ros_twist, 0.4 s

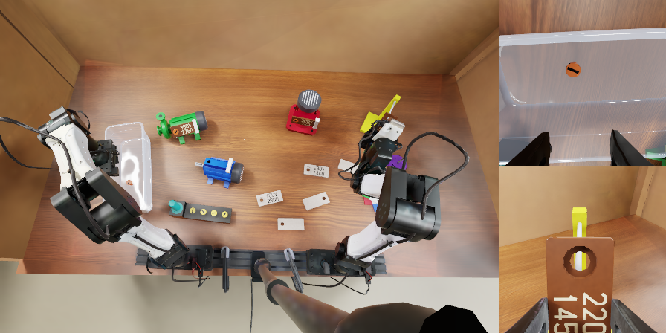R 415 -389 145, 87 -45 -20, -46 -89 -1, 40. L 244 456 150, 0 0 -100, 98 18 0, 37. Camera -37 23 930, 36 2 -93, 4 -100 -1

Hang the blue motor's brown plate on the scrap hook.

right_twist: {linear: {x: -0.002, y: -0.002, z: -0.002}, angular: {x: -0.01, y: 0.00, z: 0.00}}
right_gripper: {position: 0.029}
left_twist: {linear: {x: 0.000, y: 0.000, z: 0.000}, angular: {x: 0.00, y: 0.00, z: 0.00}}
left_gripper: {position: 0.038}
